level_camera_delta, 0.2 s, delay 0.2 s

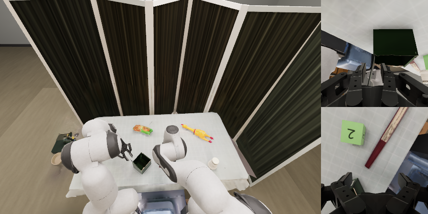R 79 938 425, 0 100 0, 48 0 -88, 85. L -214 1018 447, 59 61 -52, 64 4 77, 30. Camera 1150, 2 72 70, 100 -3 0

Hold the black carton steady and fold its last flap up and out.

R500500501500500500500 L517517486500500500499
